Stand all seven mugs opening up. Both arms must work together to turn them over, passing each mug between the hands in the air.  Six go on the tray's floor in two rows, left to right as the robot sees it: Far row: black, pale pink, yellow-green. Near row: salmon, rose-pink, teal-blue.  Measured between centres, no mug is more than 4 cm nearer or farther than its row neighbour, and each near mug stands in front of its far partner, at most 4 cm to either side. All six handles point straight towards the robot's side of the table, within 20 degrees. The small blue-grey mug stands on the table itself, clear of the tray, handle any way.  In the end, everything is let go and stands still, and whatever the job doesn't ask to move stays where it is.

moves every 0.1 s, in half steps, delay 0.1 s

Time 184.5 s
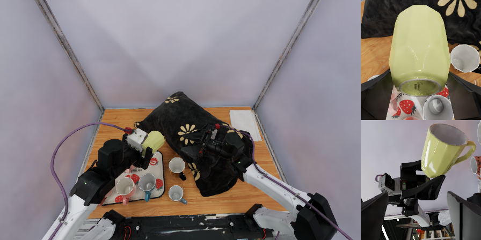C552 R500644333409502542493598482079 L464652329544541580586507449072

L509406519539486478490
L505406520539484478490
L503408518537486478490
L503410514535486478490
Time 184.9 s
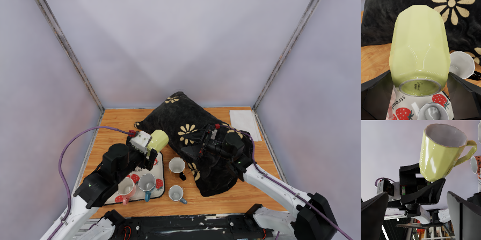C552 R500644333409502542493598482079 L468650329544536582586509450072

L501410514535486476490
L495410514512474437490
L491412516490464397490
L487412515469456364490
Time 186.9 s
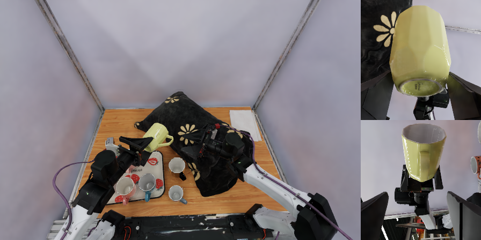C552 R500643333409501542493598482079 L468641331541521589508402519072

L500484502
L500496502
L500504502
L500508502
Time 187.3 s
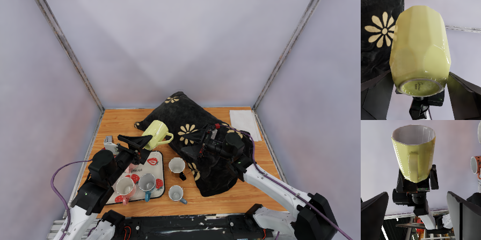C552 R500643333409501542493598482079 L468639331541518589507402516072

L500508502
L500506500
L500504500
L498504500
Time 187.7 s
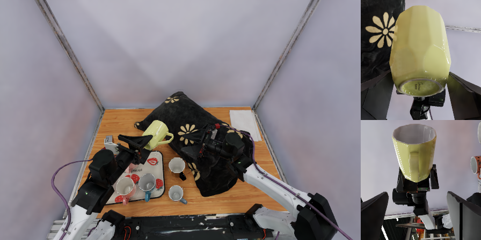C552 R500643333409501542493598482079 L468639331541518589508402516072

L500504500
L500504500
hold
R473494509500498500500
R445490519502496500500 L500504500
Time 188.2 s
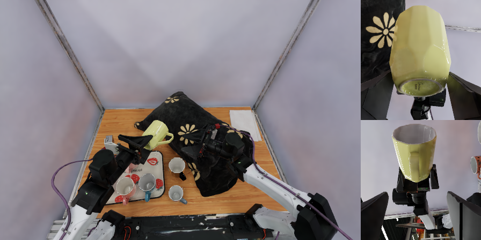C552 R500643333409501542493598482079 L468639331541518589508402516072

R426490526
R418502530
R437508525500498498460
R453504521502502500460
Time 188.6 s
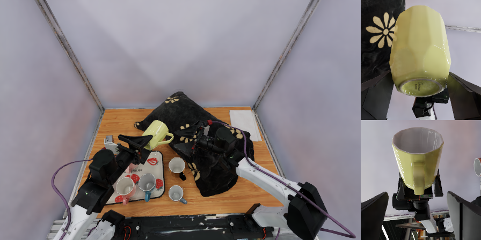C552 R490642336408503540495598481068 L468639331541518589508402516072

R469498516504502502472
R475500511
R482502507504500502460
R484500505504500502460
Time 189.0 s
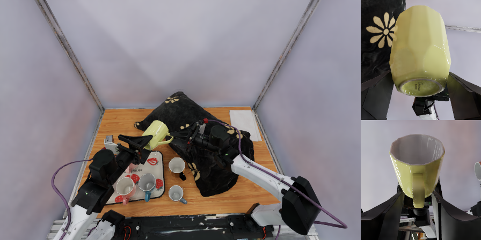C552 R488642338409503541495598482025 L468639331541518589508402516072

R486500501504500502475
R486498501504500502487
R486498501504500502487
R486498501504500502487
R488498501 L500504498498500500515
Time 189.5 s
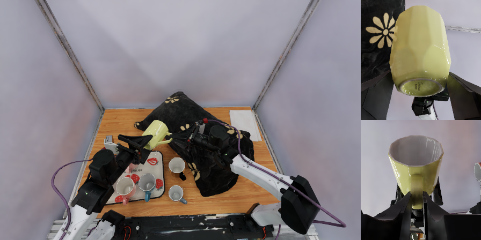C552 R487642339409502541495598482014 L468639331541518590508402516072

R490498499 L502504498498502500515
R492498498 L502502496498502498514
R498490498 L502506496
R502486496 L504504496
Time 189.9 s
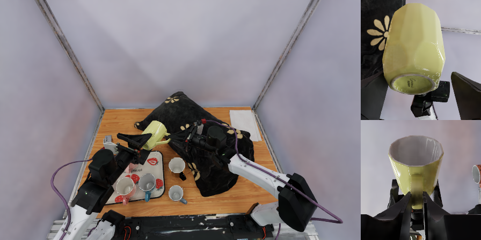C552 R486644339409503542496598482014 L467639332540518590508402516085

R502486496 L504504496
R502486496 L504504496
R502486498 L493500480
R502488498 L484498463
R502488498 L471490442
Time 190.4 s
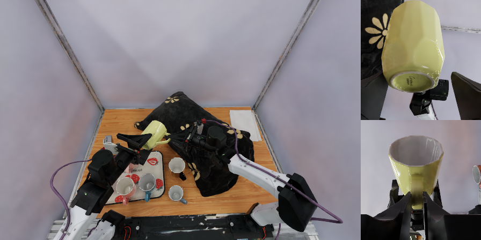C552 R486643339409502542495598483014 L467637329542516589507401514085

R502492498 L464488432494498504500
R502494500537498484490 L468490456481492511500
R502494500576500468490 L481498483469486518500
R504492500607500454490 L493520520455482526500
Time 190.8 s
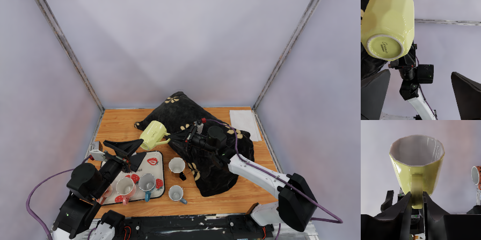C552 R485644339409502541500600495014 L463624318543508590503400507085

R504490498625500447490 L500542544446478531500
R506492498633500441490 L493550556444474533500
R506490496638500439490 L489544553446470535500
R508486494640500440490 L485538547450470533500
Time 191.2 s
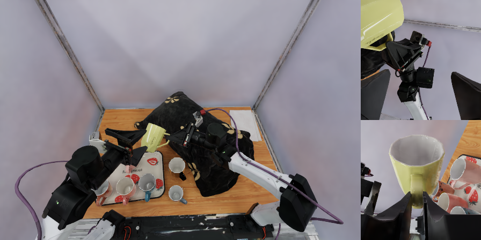C552 R484646339408503540525583550014 L466619325537526589511404524085

R512478497644502440490 L486534543452472533500
R516472501645504442490 L482544543452472535475
R516470505647504444490 L484552541450472537475
R518468507641504446490 L486562535452474537482
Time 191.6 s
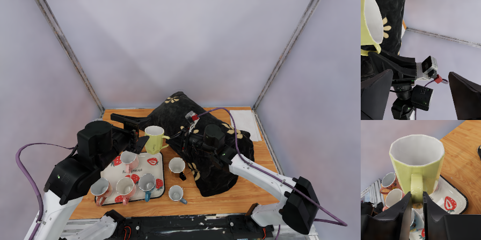C552 R484647338407505537538518591014 L470614335526544586516410541061

R518468509629506451490 L484568529454476536500
R520472509610506458490 L477570519460478534500
R520472509592506467490 L471562510466480530500
R520478507576506472490 L474558505470482528500
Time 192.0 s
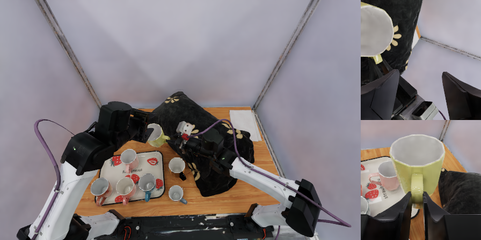C552 R484645338408505538535470589014 L471617340518555581519417552061

R520482505565506478490 L476558505473484527500
R518486501559506479490 L480558505473486527500
R518488499555504481490 L480556505474486527500
R516486499553504483490 L480554505474488527500
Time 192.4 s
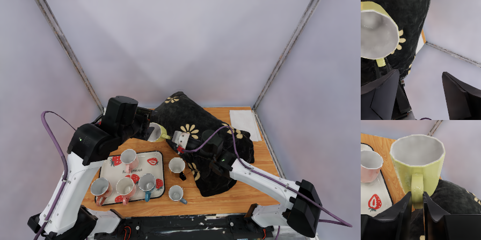C552 R484645339408506539529444578014 L472618343513561578519421558061

R516480499543504488490 L478552501477490525500
R516478499530504496490 L474550495481490525500
R516476497522504501490 L472548490483490523500
R516476497516504503490 L470544490485492521500
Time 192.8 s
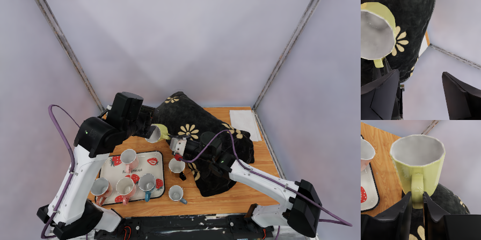C552 R484646339408507539524433570014 L472619344511564576521424561061

R516476497514504505490 L472542490485492521500
R514474497512504505490 L474540493487492519500
R512474497510502507490 L476538493487494517500
R508478498508502504490 L482530493489496513500
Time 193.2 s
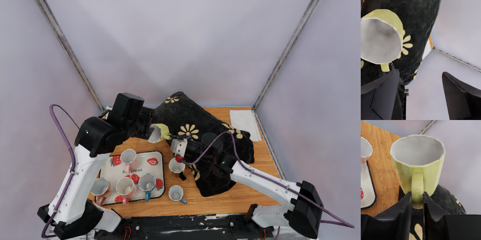C552 R486644339409505540526430567014 L470621343507566575522426563061

R502488500506500504490 L488524493491498510500
L494518498494498508500
R498510502 L498512500
R498510502 L502506500
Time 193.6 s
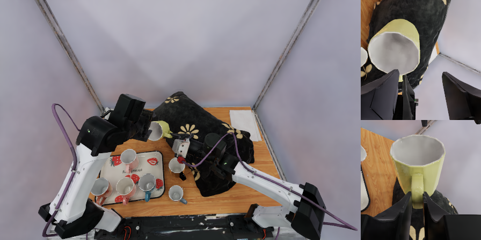C552 R486642339409501540528429565014 L469624343502569572524429567061

R498508502
R498506502
R498506502
R498506502
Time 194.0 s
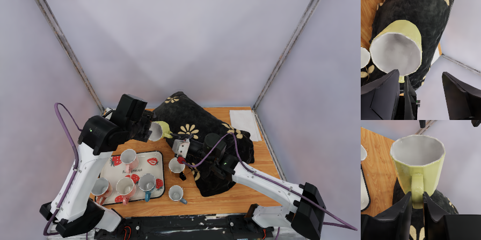C552 R486642339409501540527429565014 L469625343502570572525430567061

R500506502
R500506502
R500506502
R498506502 L509518519
R498506502 L518540539504500500500
R498506502 L518540539
R498506502 L520534541506500498500
R498506502 L518514543512500495500
R498506502 L516516543512500495470
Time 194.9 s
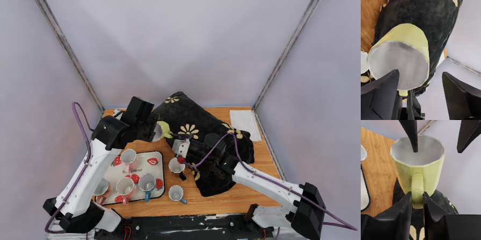C552 R486642339409502540527429565014 L473634348501571570526432568056

R500504500 L514520539508500496470
L508506531508500496479
L507500524508500496500
L503502518506500498469
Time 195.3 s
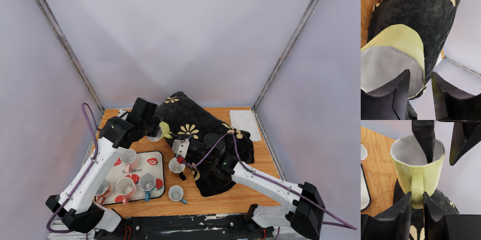C552 R486643339409502540527429565014 L475636351502569572525430567031

L501506514504500500469
L499504510502500500482
R498504494 L503494512504500494494
R498502496 L503494512504498494494
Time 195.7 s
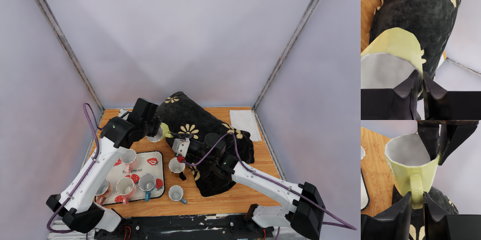C552 R486642340409501542529429565014 L474637351501570572528431567007

R498502496 L505494512504498492494
R498502496498498498526 L505494512504498492494
R498502496498498498526 L505494512504498492494
R498502496498498498523 L505490512504498492495
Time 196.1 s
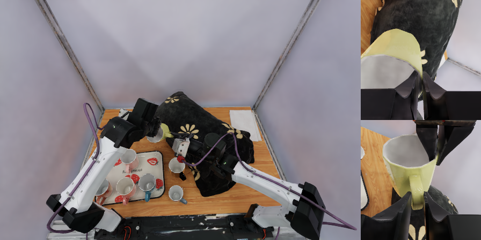C552 R486641340409499541529429563039 L474639352500571571527432568006

R498512496496500496500 L505480510508500492495
R500514496494500494500 L502478504508500494495
R500514498494500494500 L500482500506500498495
R502514500494502494500 L498486496
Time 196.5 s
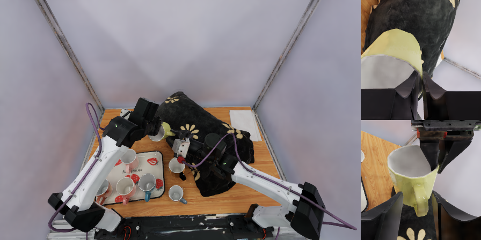C552 R486641339409500540529429564039 L475638354502569572525430566006

R529512490496502496540 L496490494
R553510479496502496540 L496490494
R576508470498502498529 L494498492498510506495
R584518467 L493504490495518512495
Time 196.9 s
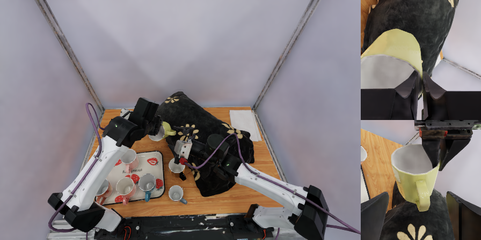C552 R493637334408498540529428563079 L475638354502569572526430566006

R559532485494502494500 L491514485489530519495
R530546498492500492500 L489524483487538525495
R506554506452498505500 L491532479482546531495
R499560510415498521500 L493540480478550535495
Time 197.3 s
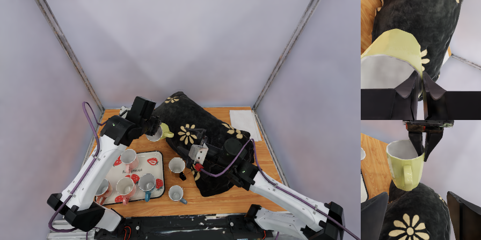C552 R498635332408496540531429564079 L473639353505571570539434565006

R499554512382498538500 L495544478476552537495
R497544510365498549500 L495550478474552537495
R494532508357496554500 L493552476474554537495
R494526504355496558500 L491552473474554537495
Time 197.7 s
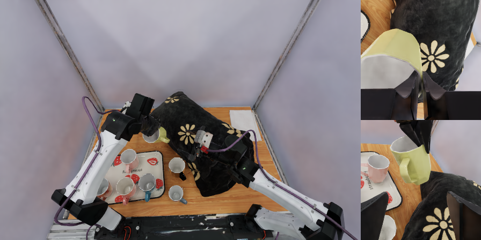C552 R499639333409499541540478589079 L473644352508578562561447559006

R492524502352496560500 L489550473474554537495
R492522502350496560500 L490550471474554537495
R492516502352496562500 L488550471472554537495
R492510504354496564500 L486552469472554537495
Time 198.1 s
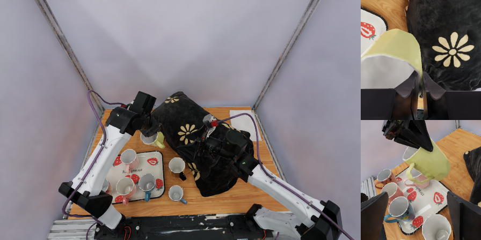C552 R499641332409502541536549579079 L472649351509583554580461547006

R494506504356498566500 L484552469470552538495
R496510506356498564500 L482552467470552538495
R498520508354498562500 L482552467470552538495
R497522510352498562500 L482552465468554538495
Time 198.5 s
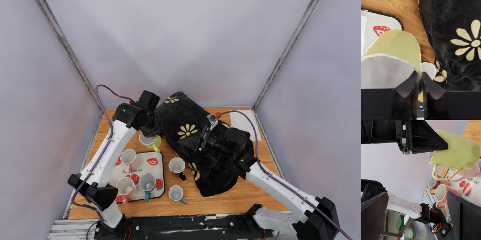C552 R498639331408500540513594530079 L471654350506589546592478531006

R509528513389502546500 L482552463468554538495
R519532515426504530500 L482554463468552538495
R519528515461506516500 L482572461472540531495
R515520513479504509500 L484590461479528523495
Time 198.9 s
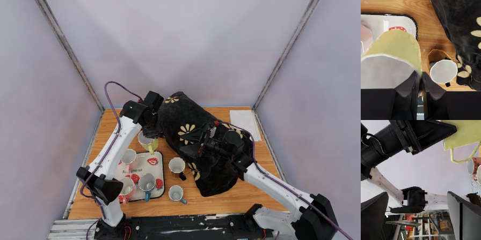C552 R499642332409502541496599486079 L470660349503592538599492513006

R510512509490502505500 L482608463481518519495
R508512508496502504500 L484578469489514513495
R508514508 L491558481498510506495
R508514508 L495552488504510504495
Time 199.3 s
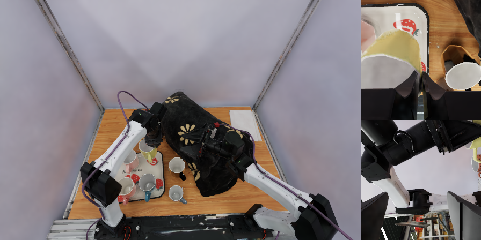C552 R500641332409501541494598483079 L469677347499595530600499509006

R508516506 L493560484502508504495
R504512504 L491562479498508506495
R500508502 L491542481496508508495
L491534481496508506495
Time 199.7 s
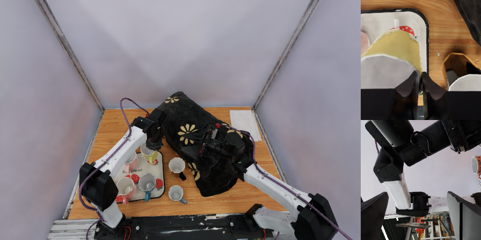C552 R501643333409501542493598483079 L469686347500595532600497508006

L491526481496508506495
R498506502 L489532475494506508495
R498506502 L486532471491506510495
R498506502 L486528471491506510495
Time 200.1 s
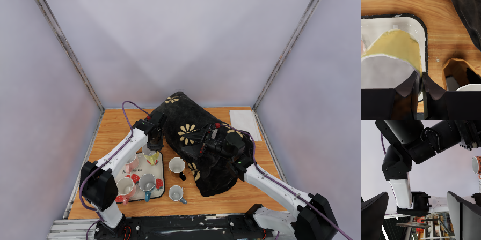C552 R501642333409500542493598483079 L469689348501594533600496508006

R498506502 L486526471491506510495
R498506502 L486524471491506510495
R500504502 L486524469491506510495
L486522469491506510495
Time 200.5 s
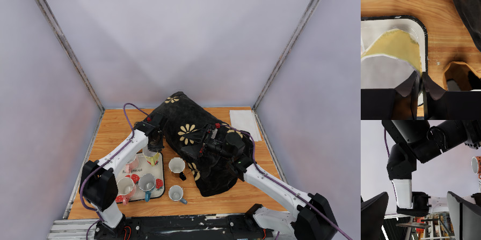C552 R501643333409501542493598483079 L470692348501594534600496508006

L486516469491506510495
L484510469491506510495
L486506469491506510495
L484506467491506510495
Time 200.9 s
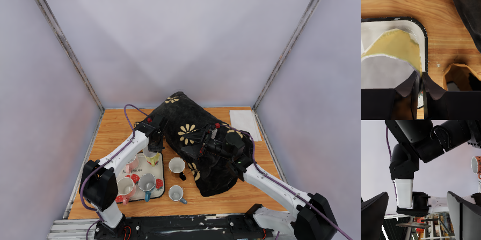C552 R501643333409501542493598483079 L470694348501594534600496508006

L484506467491506510495
L485502473492504508495
L487500481494502506495
L490502491496502504495
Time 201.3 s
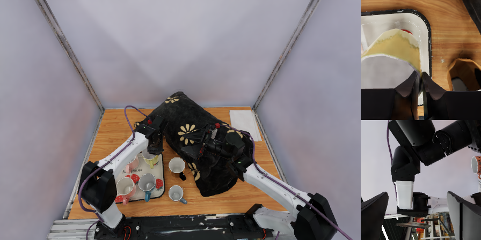C552 R501643333409501542493598483079 L468694345499595531600499505006

L496502496
hold
hold
hold
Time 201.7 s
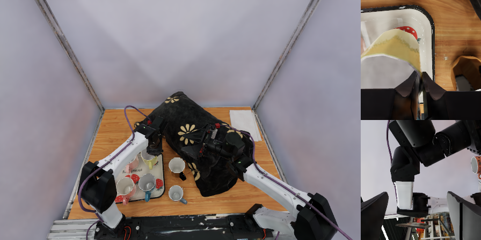C552 R501643333409501542493598482080 L468694344498595530600500505006

hold
hold
R526492495 L500504500500502500495
R553484491 L500506500500506500495
R577476484 L500508500500510500495
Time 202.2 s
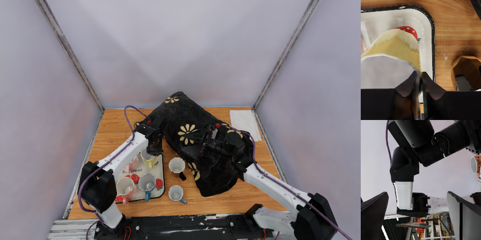C552 R503644334410502543494598481080 L467695344498595530600501504006

R588468471 L502508500500514500495
R582470462 L506506504502514498495
R580480462498492500500 L508506504504514496495
R578490464496492498500 L510506507504516494495
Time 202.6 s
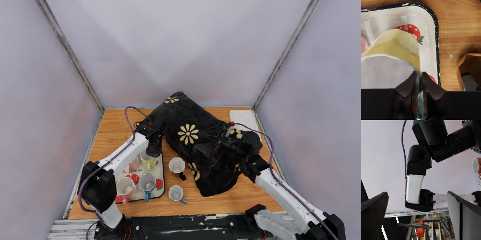C552 R520636333411499546491598485080 L466696343498596529600503498006

R576494466494490498500 L512506505504516494495
R576492462494490498500 L514504507502516492495
R576488460494488498500 L516504507502514492495
R572484460496488500500 L516506507502514492495
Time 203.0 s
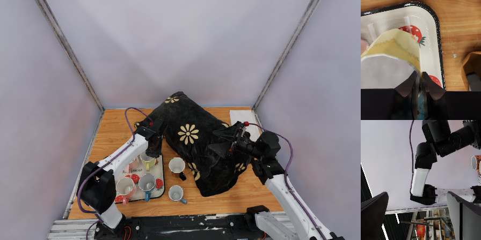C552 R532635331412500547491598483080 L466697343499596529600504492006

R572478458498488500500 L514506507502510492495
R572470458500486500500 L514508505502506492495
R570464458502486500500 L514506507502504492495
R542468462502486500500 L514510507502504492495
